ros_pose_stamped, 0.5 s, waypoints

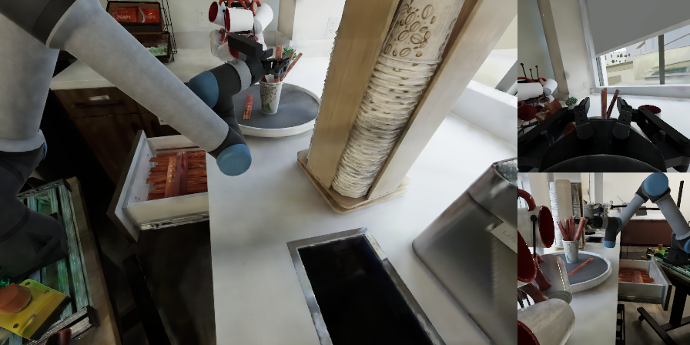R 752 -24 231, 98 18 9, 20 -97 -13, 53. Camera 271 -527 403, 47 56 -68, 78 -63 2
pose: {position: {x: 0.7516, y: -0.0240, z: 0.2311}, orientation: {x: -0.674, y: -0.017, z: -0.729, w: 0.118}}
gripper: {position: 0.0534}

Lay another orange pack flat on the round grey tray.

pose: {position: {x: 0.7556, y: -0.0218, z: 0.2285}, orientation: {x: -0.676, y: -0.016, z: -0.728, w: 0.118}}
gripper: {position: 0.0528}
